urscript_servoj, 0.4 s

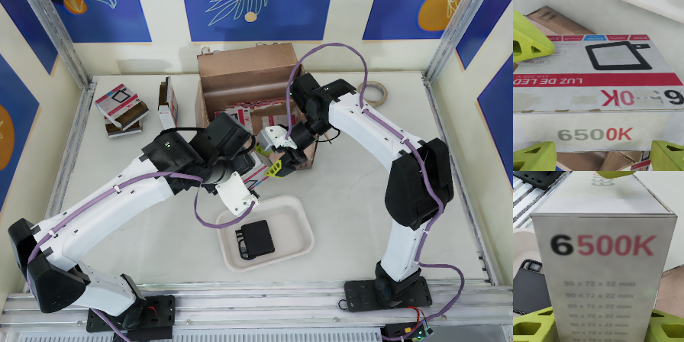R joints 26 105 91 -69 -54 -89, 269 -27 207, -29 76 -58, 90 43 12, 37. L joints -54 83 86 -63 -12 103, 236 43 255, 46 -27 -85, -35 82 -46, 50. Camera -175 18 942, 51 -3 -86, -7 -100 -1
servoj([0.4500, 1.8307, 1.5938, -1.2038, -0.9423, -1.5579]) # right
rq_move(154) # right
servoj([-0.9420, 1.4416, 1.5015, -1.0923, -0.2113, 1.8001]) # left
rq_move(116) # left

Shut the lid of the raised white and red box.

servoj([0.4500, 1.8307, 1.5938, -1.2078, -0.9430, -1.5579]) # right
rq_move(185) # right
servoj([-0.9828, 1.4193, 1.5857, -1.2146, -0.2245, 1.7602]) # left
rq_move(117) # left
